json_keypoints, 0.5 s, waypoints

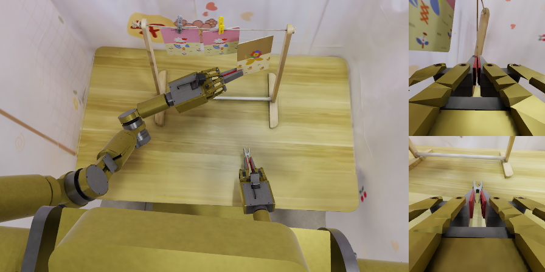R 309 -142 56, 81 13 -57, 16 -99 0, 11. L 517 -67 303, 39 -90 20, -91 -35 22, 1. Camera 66 -11 1170, 28 2 -96, 9 -100 0
{"right": {"points": [211.8, -157.4, 124.1, 306.9, -126.5, 56.1, 311.9, -156.7, 56.2]}, "left": {"points": [470.1, 41.0, 278.8, 507.3, -70.6, 304.9, 526.7, -63.1, 300.2]}}

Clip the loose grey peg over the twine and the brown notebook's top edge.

{"right": {"points": [293.7, -212.0, 171.7, 377.4, -188.2, 88.0, 375.8, -213.9, 83.2]}, "left": {"points": [470.4, 41.1, 278.4, 507.6, -70.4, 304.5, 525.9, -63.5, 300.2]}}
